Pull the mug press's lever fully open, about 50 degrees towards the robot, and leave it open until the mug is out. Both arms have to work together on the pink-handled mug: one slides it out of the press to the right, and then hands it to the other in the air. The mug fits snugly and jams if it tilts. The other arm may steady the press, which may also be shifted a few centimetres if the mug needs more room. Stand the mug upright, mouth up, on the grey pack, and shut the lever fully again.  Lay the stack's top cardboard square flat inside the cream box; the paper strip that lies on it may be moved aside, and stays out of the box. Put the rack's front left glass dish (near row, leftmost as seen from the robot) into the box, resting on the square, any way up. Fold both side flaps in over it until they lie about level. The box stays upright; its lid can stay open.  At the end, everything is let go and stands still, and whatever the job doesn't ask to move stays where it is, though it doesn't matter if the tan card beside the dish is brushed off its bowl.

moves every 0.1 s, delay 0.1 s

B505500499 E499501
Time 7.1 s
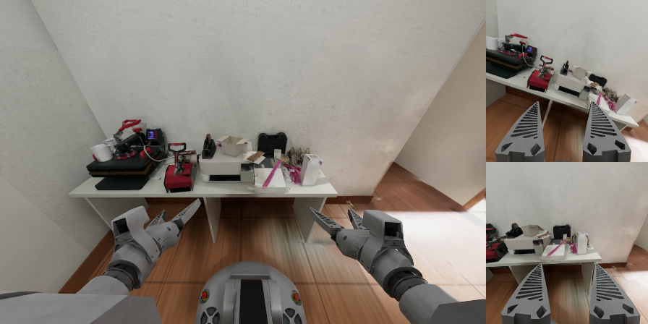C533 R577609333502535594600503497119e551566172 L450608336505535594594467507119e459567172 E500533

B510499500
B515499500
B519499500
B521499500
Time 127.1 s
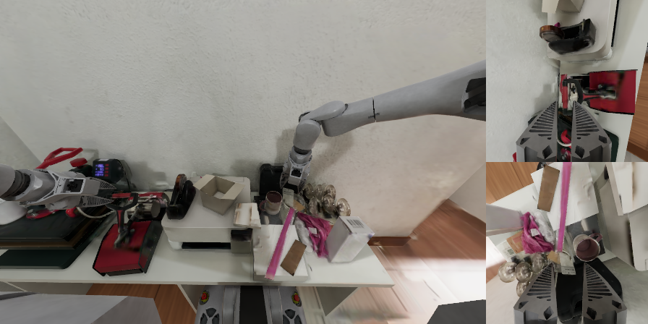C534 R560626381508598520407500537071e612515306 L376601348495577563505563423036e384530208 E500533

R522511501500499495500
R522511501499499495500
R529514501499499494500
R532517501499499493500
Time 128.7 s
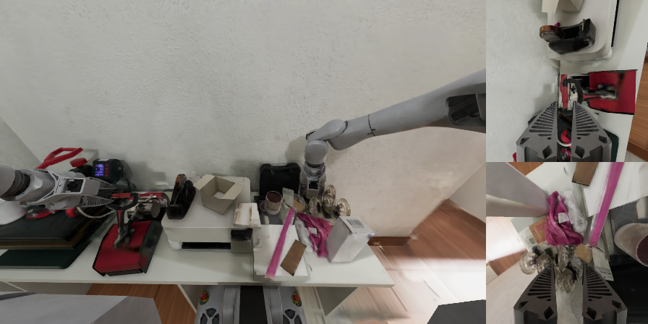C534 R585639382525595518408518534071e612518307 L376601348495577563505563423036e384530208 E500533

R504502500
R503501500
hold
hold
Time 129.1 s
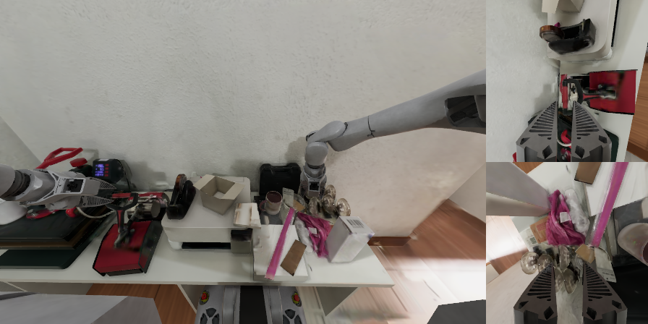C534 R586640382526595519408519534071e611520307 L376601348495577563505563423036e384530208 E500533

hold
R504511503500499500500
R508521506
R508525504
R506524503499499499500
R505522502
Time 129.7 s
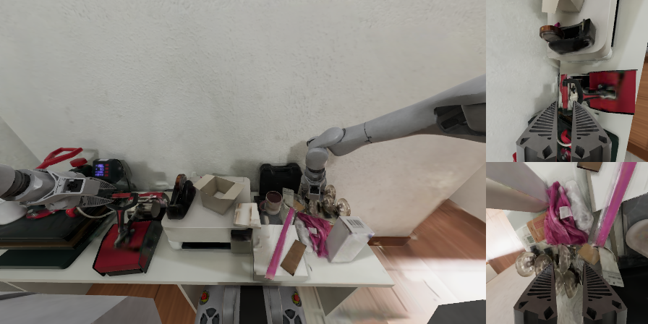C534 R589647384526595519408519533071e611523308 L376601348495577563505563423036e384530208 E500533

R504521502
R504519502
R503517502
R502512501
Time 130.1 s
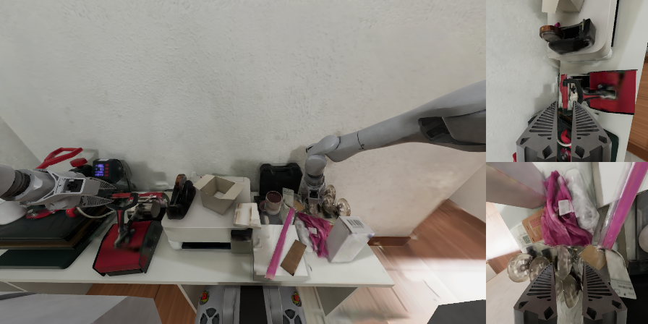C534 R591654386527594519408519533071e609527309 L376601348495577563505563423036e384530208 E500533

R502510500
R501509501
R501508500
R500505500
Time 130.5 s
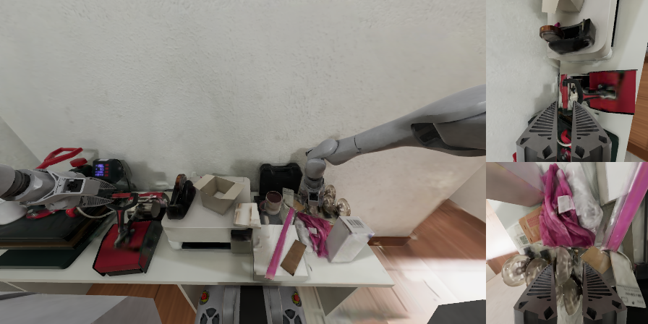C534 R592658386527594519408520533071e608530310 L376601348495577563505563423036e384530208 E500533

R500504500
R500504501
R500505501
R500506500e500508499
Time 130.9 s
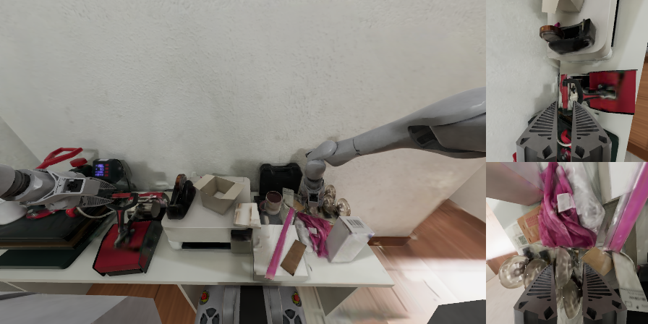C534 R593660387527594519408520533071e607531310 L376601348495577563505563423036e384530208 E500533

R500505500e501507499
R500502499499500501495
R499500500500500501495
R497499501500500501492
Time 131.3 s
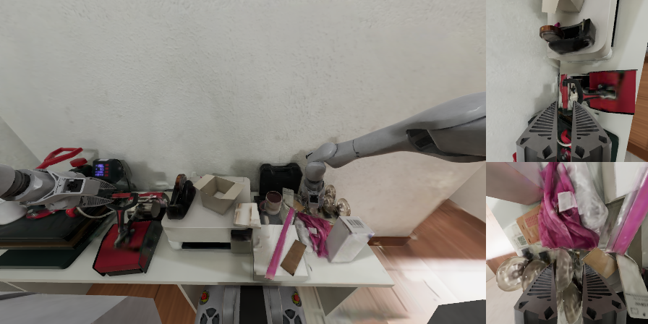C534 R593662386527595518407520532066e607533310 L376601348495577563505563423036e384530208 E500533

R497498502500500500492
R497498502500500500492
R498499500500500500492
R499500499500500500492
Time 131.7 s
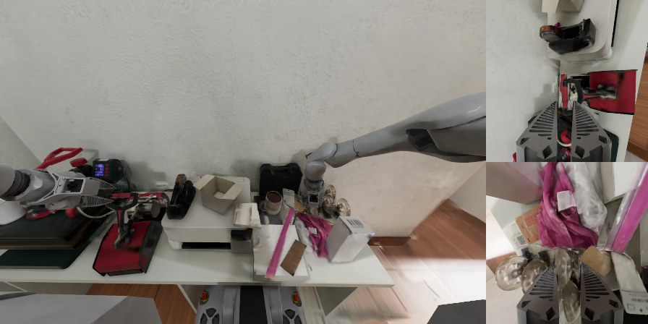C534 R593661387527595519407520532055e607533310 L376601348495577563505563423036e384530208 E500533

R499500500500500500492
R499500500500500500495
R500500500500500500495
R500500500500500500506
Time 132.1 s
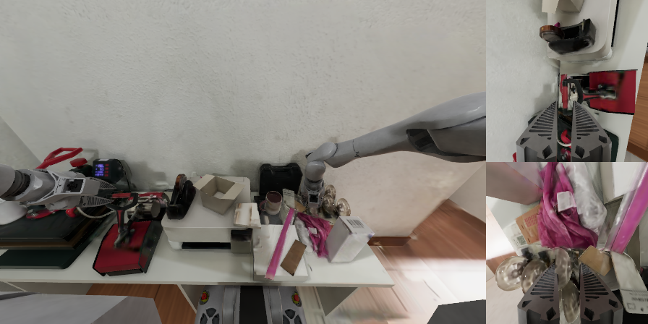C534 R593661387526595519407520532054e607532310 L376601348495577563505563423036e384530208 E500533

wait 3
R498493499
R496487497
R496481499
R497478501
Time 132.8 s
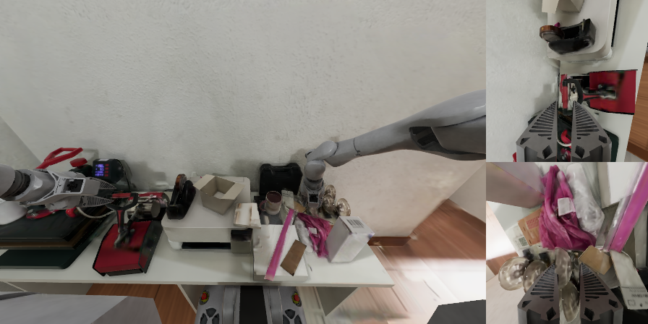C534 R591659385526595518407520532054e608531309 L376601348495577563505563423036e384530208 E500533

R498467502
R499457503
R498451503
R497450503
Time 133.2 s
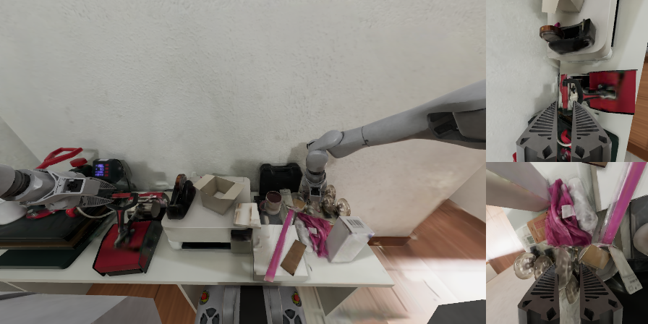C534 R590645384527595518407520532053e611523307 L376601348495577563505563423036e384530208 E500533

R488450502498501506500e506483494
R479450501494502511500e502486497
R475454500492504513506
R470456500492505513500
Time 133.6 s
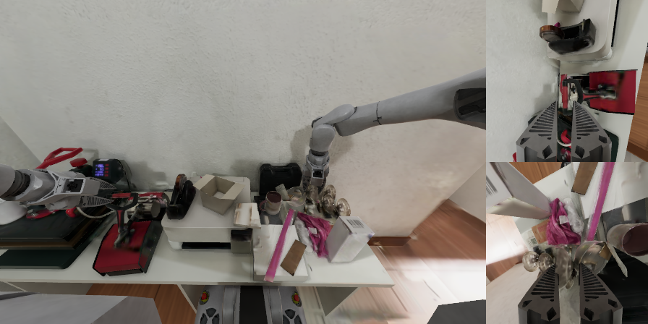C534 R583629383516598511407512533050e612518306 L376601348495577563505563423036e384530208 E500533

R464459499492507513506
R461461498492509512500
R458465496494511511506
R455468495496513510506e493479501
